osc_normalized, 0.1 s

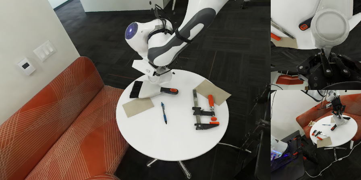R 683 -60 151, -11 -49 -87, 97 -24 2, 14. Camera 364 535 703, 49 -50 -72, -83 -53 -19

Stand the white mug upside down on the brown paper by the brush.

[0.019, 0.063, -0.009, 0.096, -0.029, -0.042, 1.00]
